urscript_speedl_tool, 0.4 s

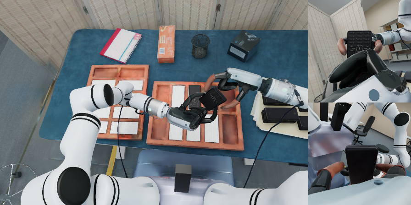R 124 574 288, -80 20 -57, -60 -29 74, 63, tips -6 82 133, -13 138 147, -18 83 83, -33 84 73, -48 86 62. L 106 601 288, 80 -26 54, 60 29 -74, 54, tips 11 86 127, 27 131 147, 33 80 94, 46 78 77, 62 74 66. Camera 889, -11 89 44, 99 12 0

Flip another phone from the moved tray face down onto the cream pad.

speedl(in_tool([0.003, 0.002, 0.000, 0.01, -0.02, 0.01]), a=5) # right
rq_move(174) # right
set_thumb([0.000, 0.011, -0.010]) # right
set_index([-0.001, -0.007, 0.000]) # right
set_middle([0.000, 0.000, 0.000]) # right
set_ring([0.000, 0.000, 0.000]) # right
set_little([0.000, 0.000, 0.000]) # right
speedl(in_tool([0.000, 0.000, 0.000, 0.00, 0.00, 0.00]), a=5) # left
rq_move(170) # left
set_thumb([0.000, 0.000, 0.000]) # left
set_index([0.000, 0.000, 0.000]) # left
set_middle([0.000, 0.000, 0.000]) # left
set_ring([0.000, 0.000, 0.000]) # left
set_little([0.000, 0.000, 0.000]) # left
